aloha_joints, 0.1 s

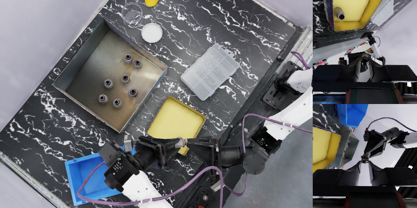R joints 86 99 50 34 48 -101, 177 114 205, 79 59 -18, -10 41 91, 27. L joints -6 96 78 -83 48 -33, 220 143 207, -21 -73 -64, 59 -62 51, 27. Camera 274 166 1027, 8 -11 -99, -80 -59 0
[-0.104, 1.675, 1.359, -1.451, 0.837, -0.584, 0.29, 1.508, 1.730, 0.880, 0.585, 0.846, -1.765, 0.30]

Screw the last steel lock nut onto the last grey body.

[-0.106, 1.680, 1.360, -1.469, 0.848, -0.578, 0.00, 1.486, 1.816, 0.771, 1.020, 0.790, -1.956, 0.00]
